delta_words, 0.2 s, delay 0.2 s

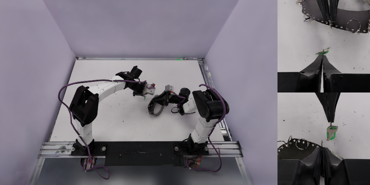R 107 763 405, -99 4 15, 15 1 99, 2. L 38 747 432, 67 74 -4, -24 17 -95, 3. Camera 854, 0 86 52, 100 0 0

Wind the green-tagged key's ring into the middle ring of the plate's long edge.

R right 0 close 2 L right 11 down 17 near 9 tipnear 2 cw 1 close 3
